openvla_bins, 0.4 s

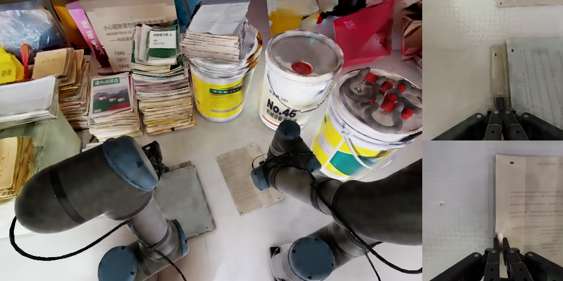R 264 127 1074, 1 55 84, -94 29 -18, 8. L -206 129 1097, 48 34 81, 31 80 -52, 0. Camera 1005, -1 -55 -84

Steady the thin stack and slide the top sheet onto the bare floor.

128 128 128 128 128 128 1 128 121 117 128 128 128 0
